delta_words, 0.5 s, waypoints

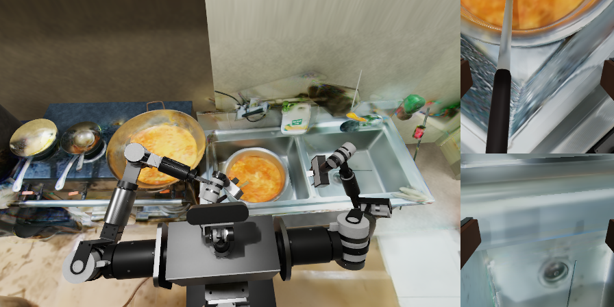R 413 1203 588, 0 97 24, -2 -24 97, 74. L -7 1170 499, 18 97 19, 72 0 -69, 73. Camera 1255, -2 85 52, 100 2 0

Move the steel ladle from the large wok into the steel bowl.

done
